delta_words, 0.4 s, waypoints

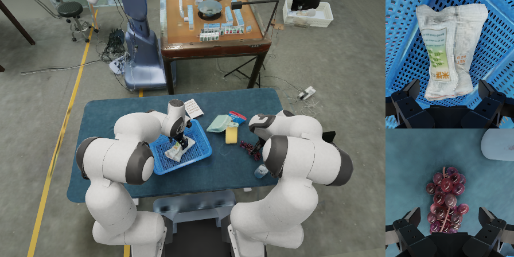R 352 1089 456, -26 96 -12, -59 -26 -77, 85. L -111 1062 473, -7 97 -22, 81 -7 -58, 85. Camera 1146, -1 88 48, 100 2 0

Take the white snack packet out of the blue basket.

R right 14 up 51 away 5 tipaway 0 L right 0 tipaway 0
